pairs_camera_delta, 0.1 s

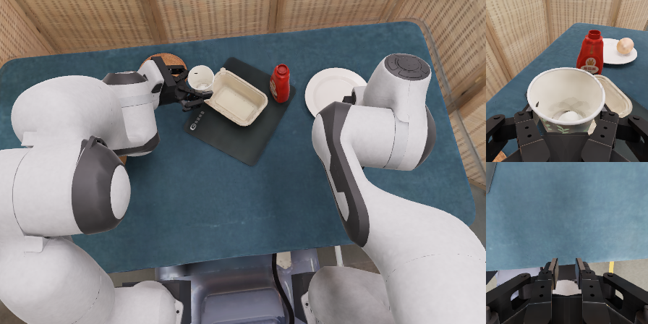R 251 7 874, 0 47 88, 100 -1 1, 22. L -112 -213 1047, 76 -25 60, 48 83 -26, 62. Camera 1077, 0 -30 -95

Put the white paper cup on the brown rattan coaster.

R: position x=+0 y=+0 z=+0 grip=+1 | L: position x=-43 y=-35 z=+12 rotation rx=-0.6 ry=-0.5 rz=-1.9 grip=+1
